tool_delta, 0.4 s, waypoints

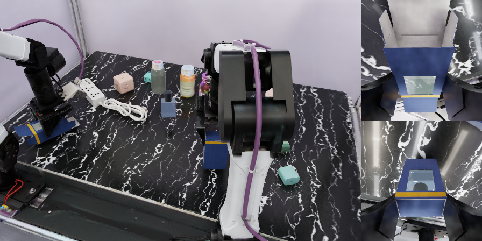R 94 539 593, -1 98 20, 100 1 -2, 62. L -415 605 721, 5 100 4, 64 0 -77, 62. Camera 651, 0 63 78, 100 0 0

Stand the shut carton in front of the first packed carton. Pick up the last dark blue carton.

R531559503491499538494 L501505502497500533495
